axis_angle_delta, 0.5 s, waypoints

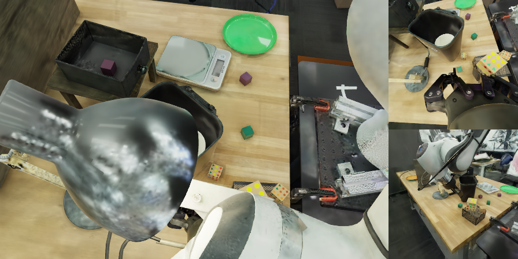R 419 212 132, 7 -60 -79, -99 7 -14, 54. Camera 439 331 691, 4 -44 -90, -99 -13 2

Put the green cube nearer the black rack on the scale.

position: 1.8 -0.7 -7.1; rotation: 0.53 0.67 0.52 16.0; gripper: 5.4
